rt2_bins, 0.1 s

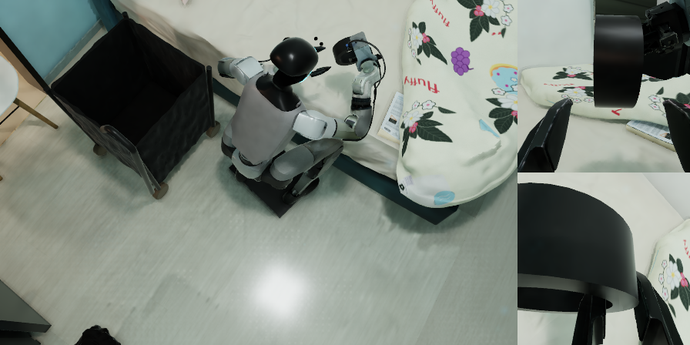R 385 -38 735, 64 65 -41, 76 -51 40, 19. L 277 36 708, 80 -54 26, -55 -83 -3, 75. Camera -557 -491 2068, 25 26 -93, 72 -70 -1

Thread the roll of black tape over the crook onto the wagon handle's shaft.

0 128 128 128 128 128 128 255 131 127 128 128 128 128 25
